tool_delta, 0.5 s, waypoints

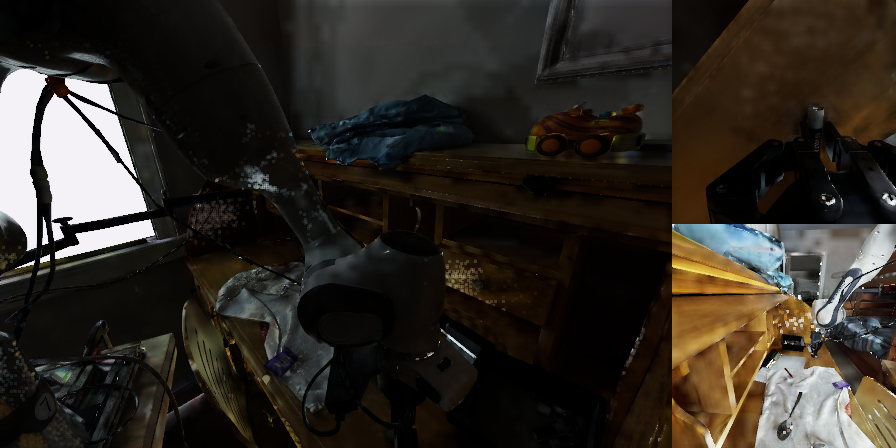R 77 476 290, 0 100 0, 10 0 99, 13. Camera 490, -2 35 94, 100 6 0

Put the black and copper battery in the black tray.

R500500449500500500487
